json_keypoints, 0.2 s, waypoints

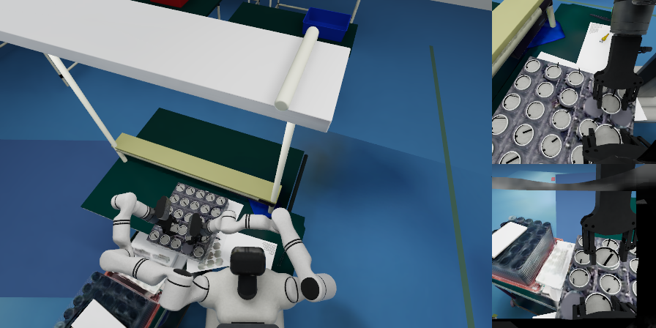R 265 279 137, 4 62 -78, 100 -7 -1, 47. L 292 347 179, -1 -42 -91, -100 1 0, 47. Camera -123 14 1387, 55 0 -84, 1 -100 1
{"right": {"points": [260.2, 203.6, 231.0, 231.6, 280.9, 137.5, 298.3, 276.2, 137.1]}, "left": {"points": [292.7, 398.0, 287.7, 258.6, 347.5, 179.1, 325.1, 346.8, 178.9]}}

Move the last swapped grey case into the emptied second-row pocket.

{"right": {"points": [237.1, 213.8, 231.8, 210.1, 289.6, 138.4, 266.4, 289.0, 138.7]}, "left": {"points": [293.0, 398.3, 286.8, 264.0, 347.5, 178.2, 321.2, 347.6, 177.9]}}
